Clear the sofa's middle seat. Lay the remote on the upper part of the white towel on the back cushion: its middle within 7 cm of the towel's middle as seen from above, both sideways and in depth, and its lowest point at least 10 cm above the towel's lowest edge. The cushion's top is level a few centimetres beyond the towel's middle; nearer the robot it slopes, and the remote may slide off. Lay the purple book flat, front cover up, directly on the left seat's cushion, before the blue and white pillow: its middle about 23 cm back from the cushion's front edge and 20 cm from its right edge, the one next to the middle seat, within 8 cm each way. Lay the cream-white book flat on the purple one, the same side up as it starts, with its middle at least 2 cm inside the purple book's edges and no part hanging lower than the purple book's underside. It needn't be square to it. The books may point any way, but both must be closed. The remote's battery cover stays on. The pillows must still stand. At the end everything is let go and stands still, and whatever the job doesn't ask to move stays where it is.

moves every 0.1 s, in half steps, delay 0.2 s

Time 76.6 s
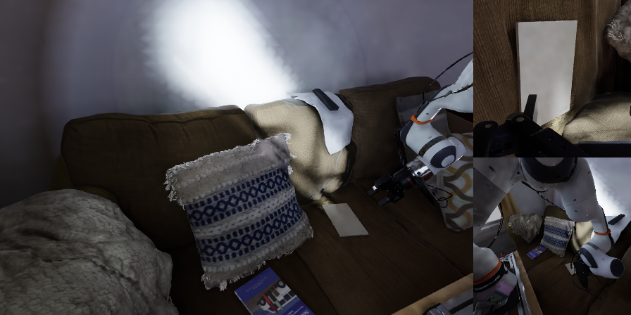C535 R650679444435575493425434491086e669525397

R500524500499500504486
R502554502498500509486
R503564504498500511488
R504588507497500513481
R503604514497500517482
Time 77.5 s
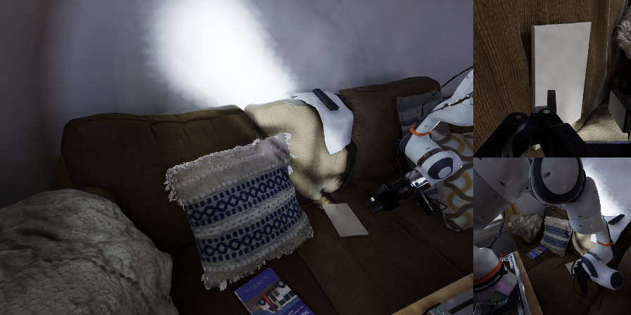C535 R650691443429570492430429492053e674538401

R492588512498498509493
R485584507499498506500
R485586495
R488592484
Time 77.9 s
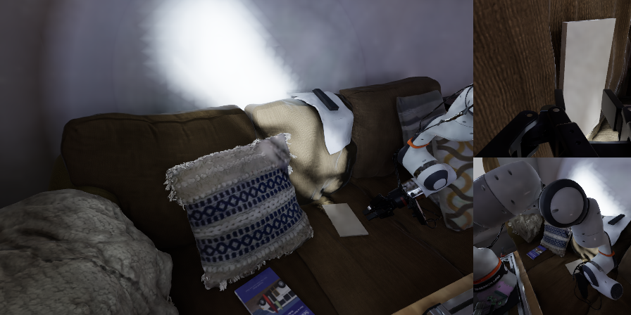C535 R651702445426567493434426493040e678551403

R495590477
R497590468
R485580466
R474574465
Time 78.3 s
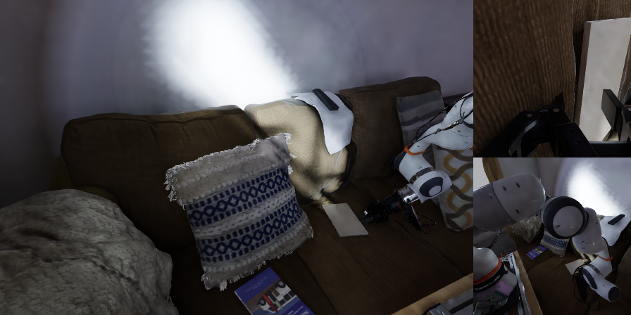C535 R650709445425565493435424493040e679558402

R464572465497496496500
R453572463495494495500
R447572460495494495500
R450574457496494493500e474554493
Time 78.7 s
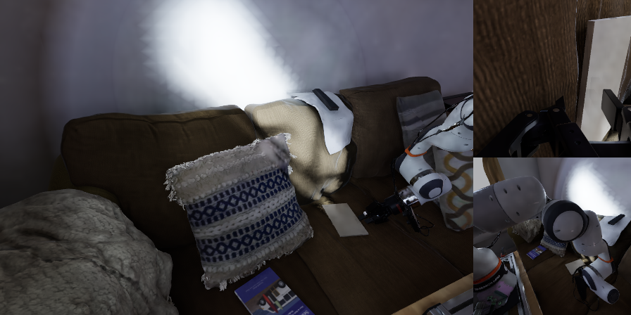C535 R648709445423563495437423493040e680559402

R454576459496494491500e474552493
R458574458496494491500
R469544472496494489500
R477514487494494489500
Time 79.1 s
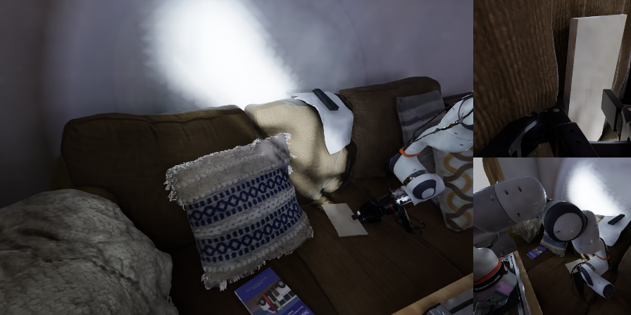C535 R641710445422562494438422492040e678560402

R485504487494494489500
R491498488494496489500
R500498482494496489477
R506494478492496491477
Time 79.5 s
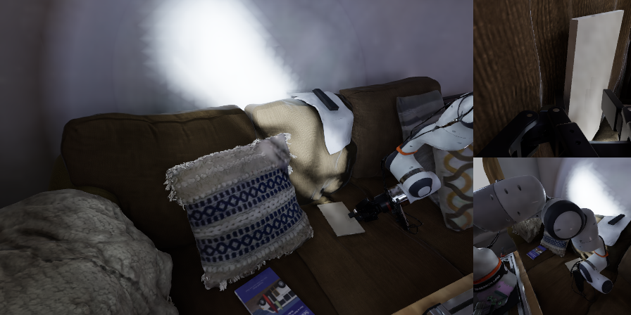C535 R638708447422562494438422491040e677558402

R508486478492498491462
R508478480492498493473
R506466480492498493483
R504458479492496493486
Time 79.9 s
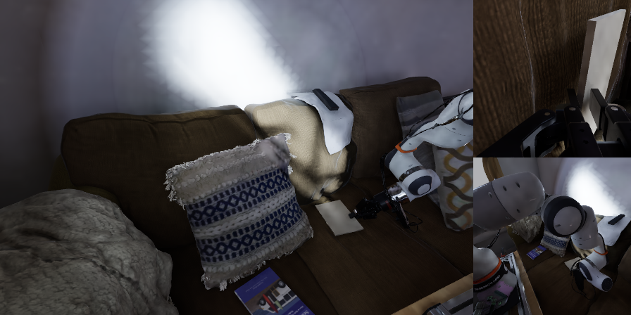C535 R637706447423563494437423491016e676556403

R499452476492496493487
R495446475492496493488
R496440472492496493490
R499436474492496493491
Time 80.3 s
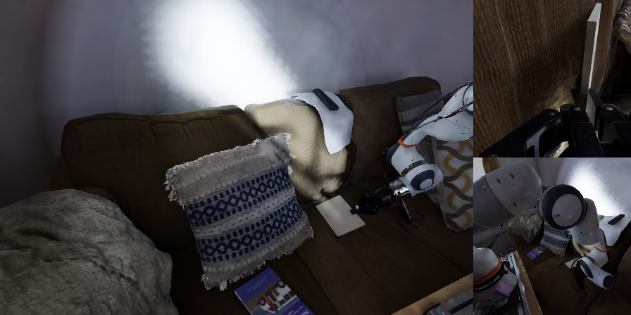C535 R637700447423563494437423491010e676550402

R515428476492498493492
R530420479492498493493
R530438479492498493493
R524458479492498493493
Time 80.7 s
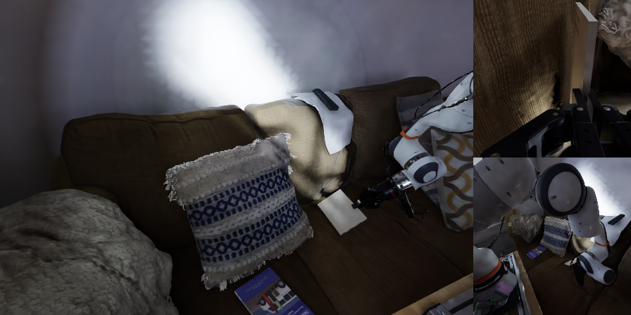C535 R636690447423563494437423491007e675541402

R513478477491496496493
R507492476491496496493
R508500480491496496493
R506500482491496496493
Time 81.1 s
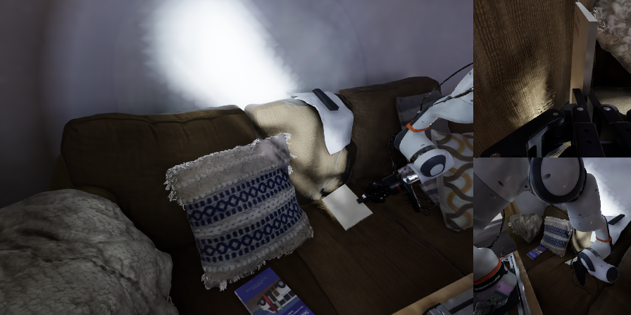C535 R639684447424565495436424491007e675534400

R506498489493498497493
R503496493
R499496496
R498496498
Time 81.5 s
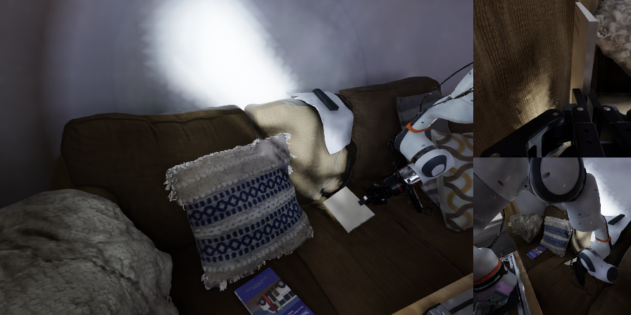C535 R640685445425566492435425492007e675534400

hold
hold
hold
hold
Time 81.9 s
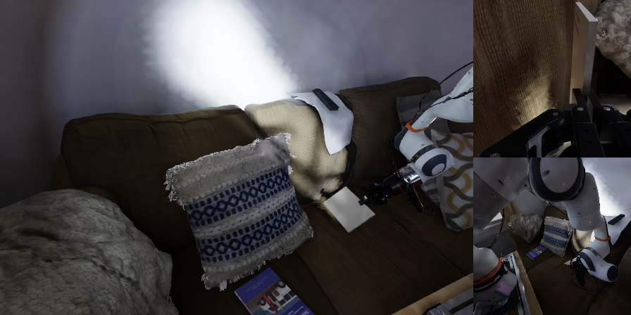C535 R639684444425566491435425493007e674533400

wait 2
R506490470501496504493
R512480440499492506493
R514466393498484511493
R513452358499478515493
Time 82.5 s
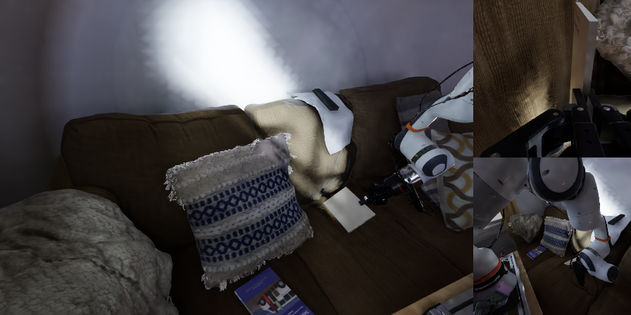C535 R640684442425565490435424493006e674533400

R490446337500474518493
R470444329498470519493
R434452334497468517493
R408462344497468515493
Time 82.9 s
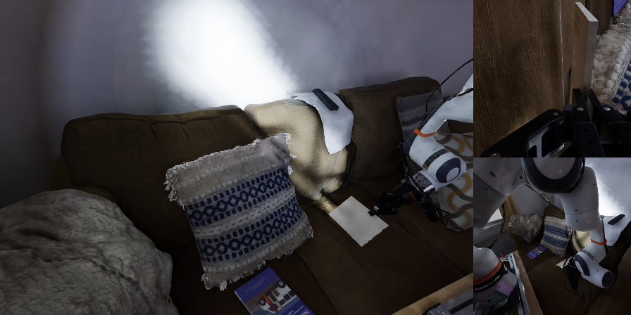C535 R640679423422559480442420489006e675528399

R377474362499466513493
R361486374498466511493
R354498390499468506493
R352510400501470504493
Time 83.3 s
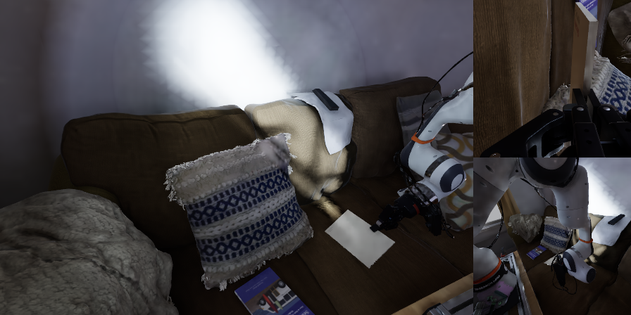C535 R627674399421551465451414485006e671523397

R350520409502476502493
R347530414502480502493
R345540416502486500493
R344548420500490500493
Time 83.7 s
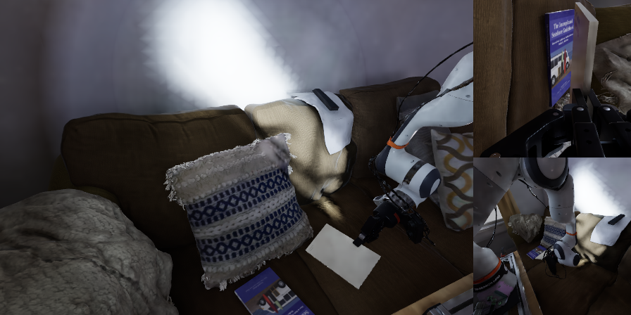C535 R604672381426546451458411480006e659524395

R340558428
R336566432502498500493
R338572438
R341576442
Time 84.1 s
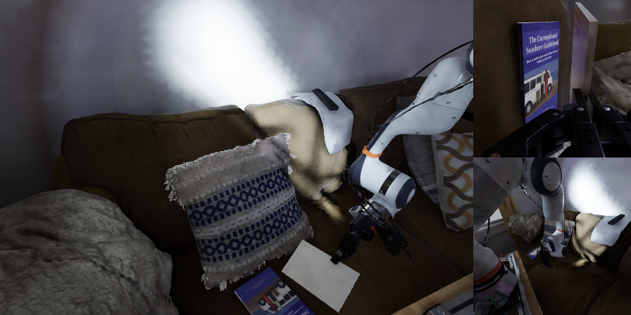C535 R582674366430544444462410477006e647528393

R369590458504506497493
R396602473504508497493
R433600492502510498493
R458596507502510498493
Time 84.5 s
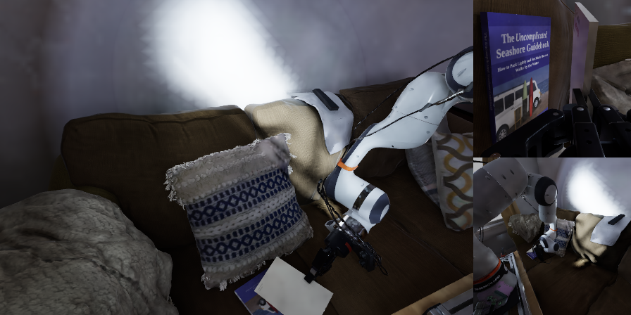C535 R562681355431544442463410476006e637538390

R475572516502512498493
R482552520502510498493
R483536518504508497493
R485526517504508497493
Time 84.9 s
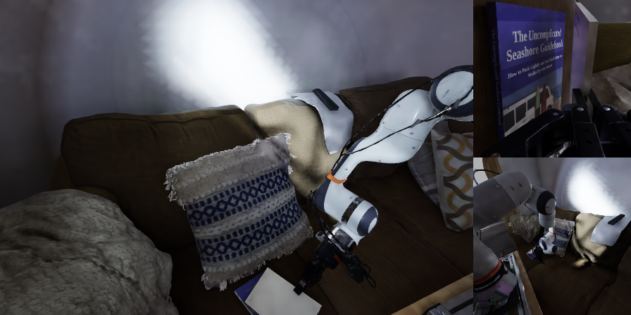C535 R557690353431544443462410477006e633547389

R487522515504506497493
R488522513504506497493
R489520508502506498493
R491516504
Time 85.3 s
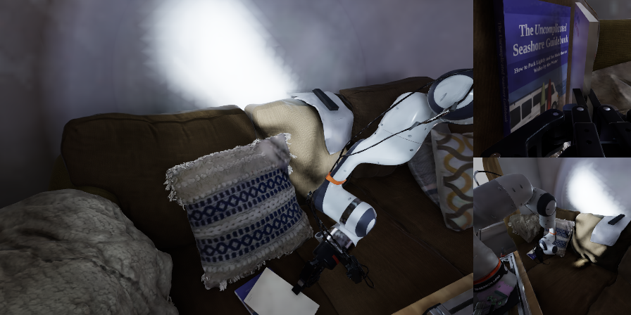C535 R556692354431545444462411476006e633549389

R494510499
R496504501
hold
hold
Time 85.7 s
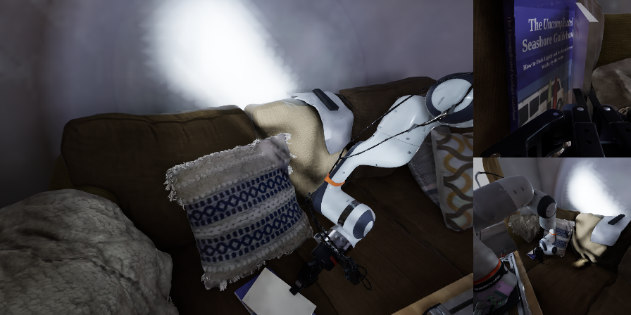C535 R555694355430545445460411477006e633551389

hold
hold
hold
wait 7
R504506499500500500514
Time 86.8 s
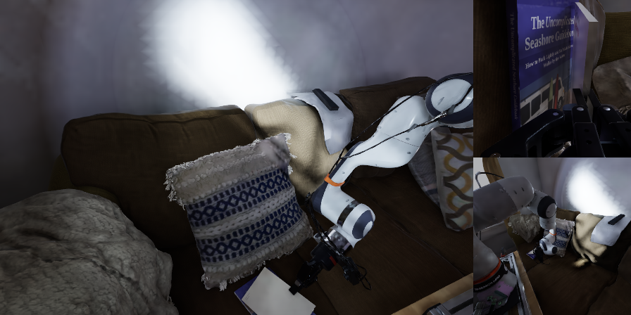C535 R555694355430546446460411477006e633551389

R507514503500500500510
R511528506500500500517
R514540507500500502508
R521546514500498502508
